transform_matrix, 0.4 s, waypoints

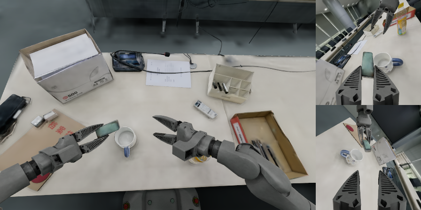R 530 32 180, 49 70 -52, 73 0 68, 74. L 529 271 144, 58 -61 -54, -81 -35 -46, 47. Camera 365 63 760, 42 -7 -91, -6 -100 5
right matrix: -0.479 0.731 0.486 0.530 0.713 0.001 0.701 0.032 0.512 0.682 -0.522 0.180; gripper: 0.074
left matrix: -0.094 -0.813 0.575 0.529 -0.707 -0.352 -0.613 0.271 0.701 -0.465 -0.542 0.144; gripper: 0.047

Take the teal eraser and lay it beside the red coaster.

right matrix: -0.477 0.731 0.487 0.530 0.713 -0.002 0.701 0.032 0.514 0.682 -0.520 0.181; gripper: 0.075
left matrix: 0.371 -0.721 0.585 0.510 -0.550 -0.678 -0.488 0.427 0.749 -0.141 -0.648 0.097; gripper: 0.030
